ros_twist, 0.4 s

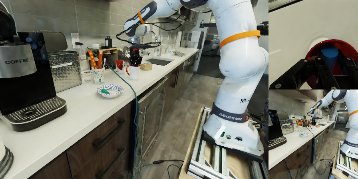R 606 -201 87, -17 6 -98, 30 95 0, 29. Camera 86 637 351, 48 -77 -41, -84 -55 5

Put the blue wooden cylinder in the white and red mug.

twist: {linear: {x: -0.001, y: -0.001, z: -0.002}, angular: {x: 0.00, y: 0.00, z: 0.01}}
gripper: {position: 0.042}
